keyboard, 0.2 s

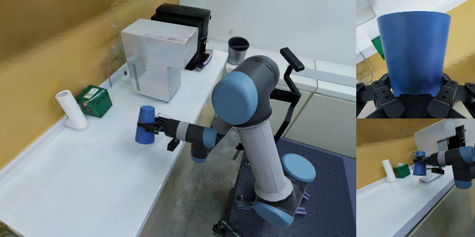R -143 598 540, -94 3 34, -31 -49 -82, 70. Camera 753, 0 73 68, 100 0 0

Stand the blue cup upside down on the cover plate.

> d11 f7 w40 i13 e1 l5 x40
